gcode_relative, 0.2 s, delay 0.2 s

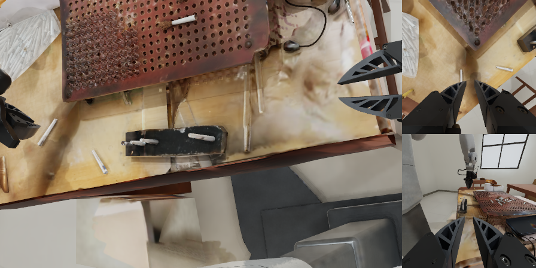R 225 -146 141, 12 97 -21, 99 -12 -1, 17. L 301 408 85, -5 6 -100, -74 -67 -1, 27. Camera 110 -236 709, 16 45 -88, -13 -88 -47

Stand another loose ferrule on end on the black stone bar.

T1 G91 G1 X0.0 Y0.0 Z0.0 A0.0 B0.0 C0.0 S17.9
T2 G91 G1 X1.5 Y5.4 Z-14.2 A1.0 B0.9 C-0.3 S27.4
